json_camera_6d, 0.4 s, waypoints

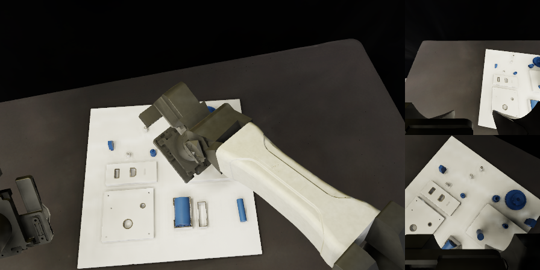R -16 65 703, -27 13 95, 74 -61 29, 44. L -288 137 542, -17 -30 94, 97 -21 11, 74. Camera 754, -1 -45 -89
{"right": {"position": [-0.016, 0.065, 0.703], "rotation": [-0.618, -0.784, -0.065, 0.740, -0.607, 0.291], "gripper": 0.044}, "left": {"position": [-0.288, 0.137, 0.542], "rotation": [-0.162, -0.931, -0.327, 0.971, -0.209, 0.114], "gripper": 0.074}}

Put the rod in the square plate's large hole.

{"right": {"position": [-0.010, 0.074, 0.759], "rotation": [-0.559, -0.822, -0.109, 0.775, -0.565, 0.283], "gripper": 0.044}, "left": {"position": [-0.288, 0.137, 0.542], "rotation": [-0.163, -0.932, -0.325, 0.971, -0.209, 0.114], "gripper": 0.074}}
